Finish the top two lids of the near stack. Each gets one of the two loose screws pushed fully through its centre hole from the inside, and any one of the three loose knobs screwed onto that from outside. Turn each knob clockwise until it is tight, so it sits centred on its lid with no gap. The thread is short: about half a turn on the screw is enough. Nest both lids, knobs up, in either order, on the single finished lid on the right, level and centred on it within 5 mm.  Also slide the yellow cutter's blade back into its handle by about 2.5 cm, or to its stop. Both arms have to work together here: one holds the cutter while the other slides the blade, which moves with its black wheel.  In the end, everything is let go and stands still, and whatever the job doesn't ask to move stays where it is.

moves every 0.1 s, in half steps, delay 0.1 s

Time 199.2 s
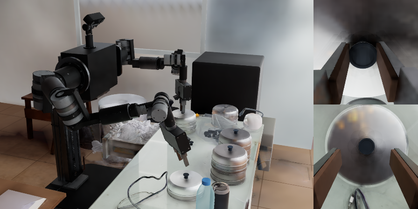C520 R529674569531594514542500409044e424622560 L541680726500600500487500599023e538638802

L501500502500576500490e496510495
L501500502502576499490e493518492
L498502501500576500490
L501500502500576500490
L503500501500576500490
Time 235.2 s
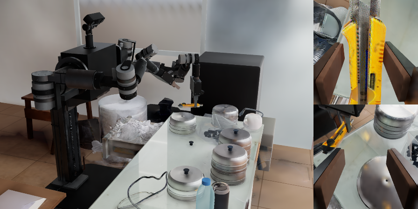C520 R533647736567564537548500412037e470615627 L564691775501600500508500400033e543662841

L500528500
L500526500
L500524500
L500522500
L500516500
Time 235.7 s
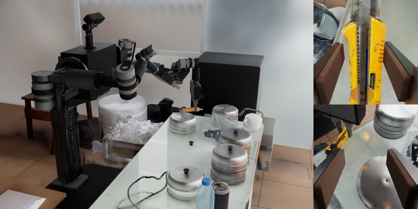C520 R533647736567564537548500412037e470615627 L564697775501600500508500400033e541665843

L501514502
L501516502
L500516500
L500512500
L500510500
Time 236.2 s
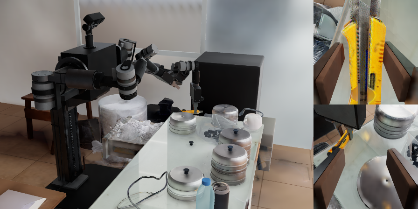C520 R533647736567564537548500412037e470615627 L564701775501600500508500400033e540667844

L500510500
L500510500
L501510502
L501508502
L498506501
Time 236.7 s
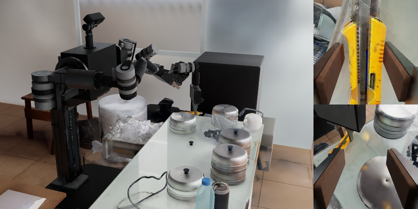C520 R533647736567564537548500412037e470615627 L564703775500600500508500400033e540668844

L500506500
L500506500
L500506500
L500506500
L500504500
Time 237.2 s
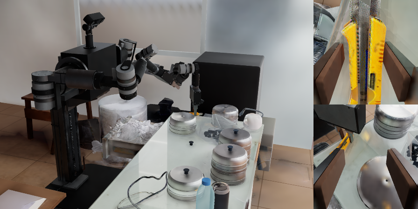C520 R533647736567564537548500412037e470615627 L564705775500600500508500400033e540669845

L500504500
L501504502
L501506502
L500506500
L500504500
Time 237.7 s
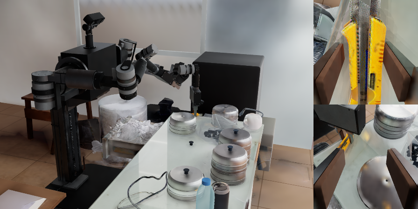C520 R533647736567564537548500412037e470615627 L564706775500600500508500400033e539669845

L500504500
L500504500
hold
hold
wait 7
L500500500500500500515
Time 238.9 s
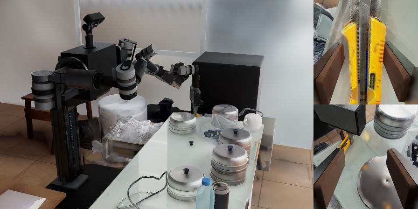C520 R533647736567564537548500412037e470615627 L564707775500600500508500400033e539669845

L500500500500500500515
L500500500500500500510
hold
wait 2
L500460500
L500422500
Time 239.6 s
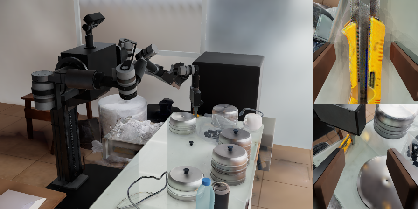C520 R533647736567564537548500412037e470615627 L564701775500600500508500400048e541666843

L501408497
L501406497
L501406497
L501408497
L501446497
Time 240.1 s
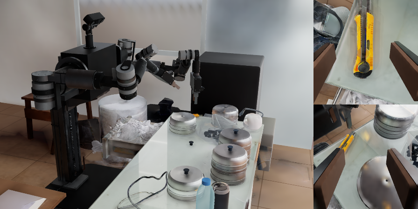C520 R533647736567564537548500412037e470615627 L564678775500600500508500400048e544656839

L501486497
hold
hold
hold
hold
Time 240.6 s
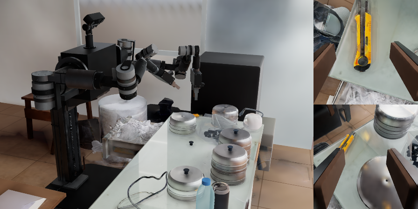C520 R533647736567564537548500412037e470615627 L564677775500600500508500400048e545654838

hold
hold
hold
hold
hold
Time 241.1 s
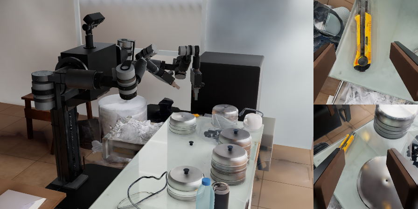C520 R533647736567564537548500412037e470615627 L564677775500600500508500400048e545654838

hold
hold
hold
hold
hold
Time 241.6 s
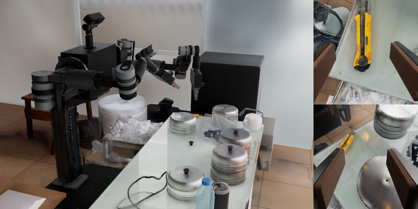C520 R533647736567564537548500412037e470615627 L564677775500600500508500400048e545654838

done
